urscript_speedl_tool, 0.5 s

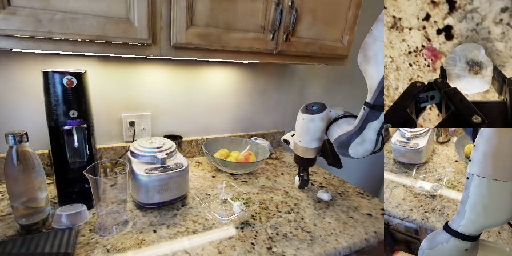R 456 438 745, 23 92 32, -28 38 -88, 58. Camera 465, 1 30 95, 100 -5 0

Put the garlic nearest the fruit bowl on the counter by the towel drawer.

speedl(in_tool([0.000, 0.000, 0.000, 0.00, 0.00, 0.01]), a=5)
rq_move(203)
